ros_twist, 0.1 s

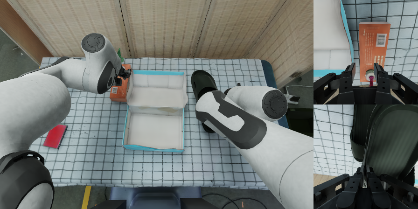R 530 -308 198, 47 2 -88, -12 99 -4, 2. L 665 138 156, 24 -2 -97, 9 100 0, 36. Camera 230 -35 861, 38 0 -93, -2 -100 -1

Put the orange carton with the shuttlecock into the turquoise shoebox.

right_twist: {linear: {x: -0.002, y: -0.141, z: -0.030}, angular: {x: -0.05, y: -0.03, z: -0.05}}
right_gripper: {position: 0.000}
left_twist: {linear: {x: 0.023, y: 0.020, z: -0.067}, angular: {x: -0.01, y: -0.03, z: 0.00}}
left_gripper: {position: 0.036}
